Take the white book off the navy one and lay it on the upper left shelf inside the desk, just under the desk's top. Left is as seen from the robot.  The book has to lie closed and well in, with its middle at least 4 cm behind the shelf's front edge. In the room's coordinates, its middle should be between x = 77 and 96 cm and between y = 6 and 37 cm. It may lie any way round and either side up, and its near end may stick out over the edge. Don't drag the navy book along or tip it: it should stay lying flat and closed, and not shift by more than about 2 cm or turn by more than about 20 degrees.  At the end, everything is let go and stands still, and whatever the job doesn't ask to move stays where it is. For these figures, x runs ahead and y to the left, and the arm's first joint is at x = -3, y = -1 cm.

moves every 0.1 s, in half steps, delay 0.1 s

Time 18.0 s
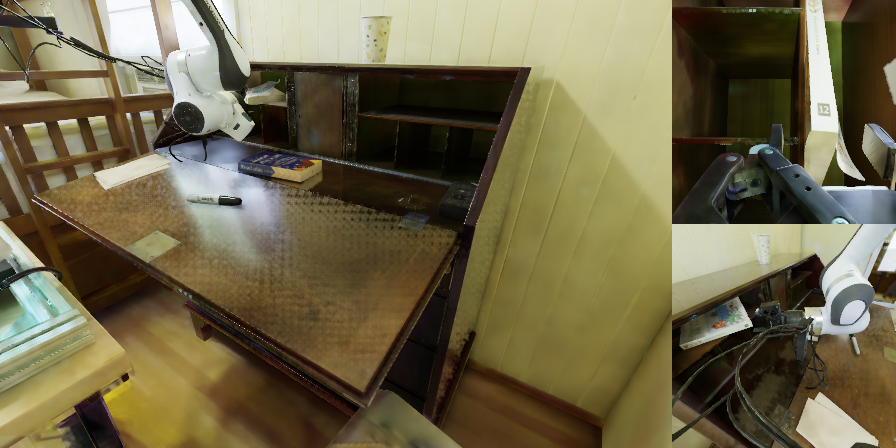C527 R432528515513501599499400502062e391427396

R470466438502492500500
R466452438500492500500
R469456448500492500500
R471466458500492500500
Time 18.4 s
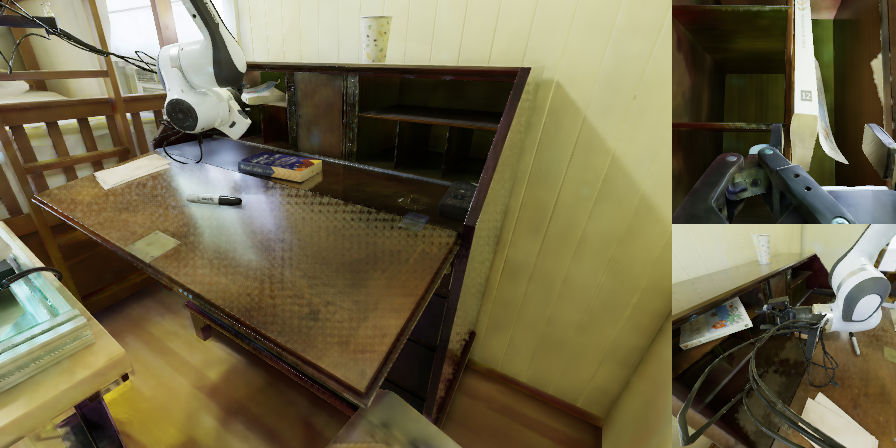C527 R431524510513501599498400501062e390423392

R474482468500492500500
R474494473498492502500
R477502477498492502500
R479502479498492502500
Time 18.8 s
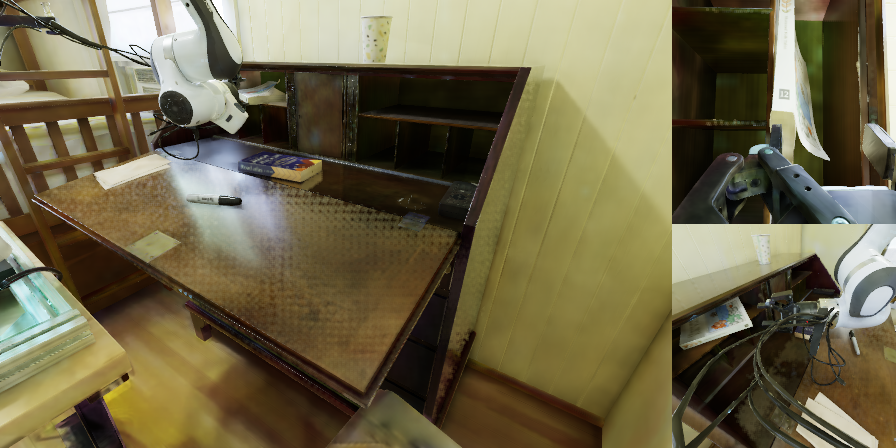C527 R430522508512501599498400501062e389420389

R483500481
R491494487
R496492492
R500494498
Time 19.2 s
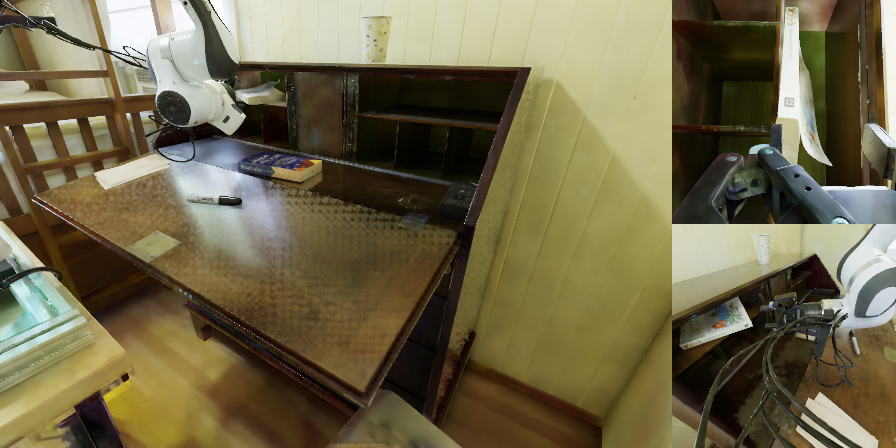C527 R428522506509502600498400502062e389419388

hold
hold
R502502502
R500504502
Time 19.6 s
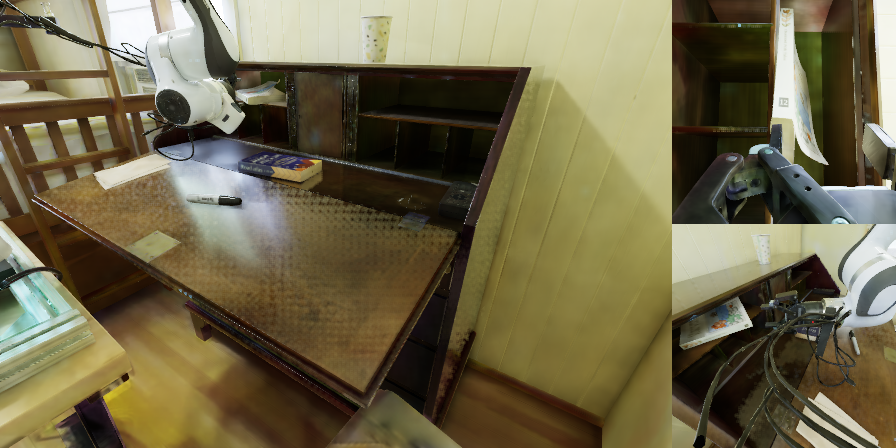C527 R428521506509501600499400501062e388419388

R500504504
R498504504
R498504504
R498504504
R500504504
R500504502
R502504502
R502504502
R502504502
R502502502
hold
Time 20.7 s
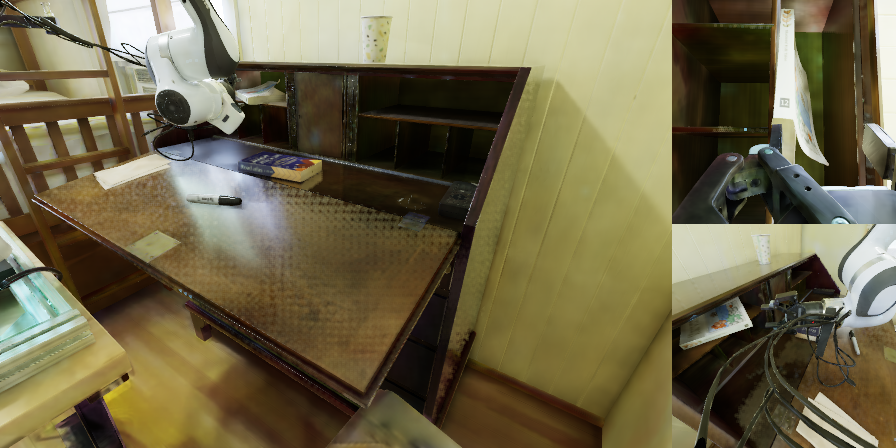C527 R428522506509501600499400501062e388419388

hold
hold
hold
hold
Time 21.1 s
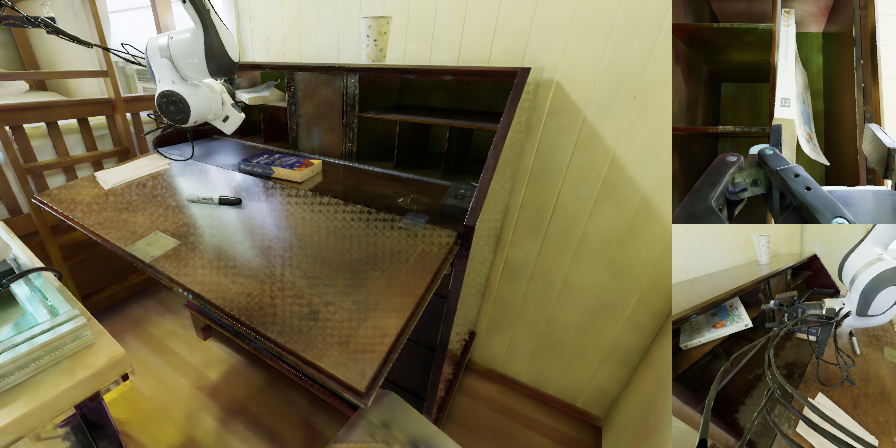C527 R428522506509501600499400501062e388419388

hold
hold
hold
hold
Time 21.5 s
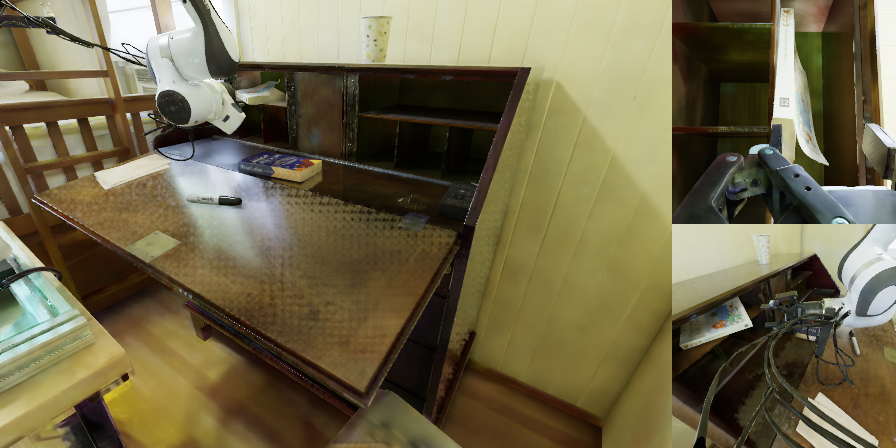C527 R428522506509501600499400501062e388419388

done
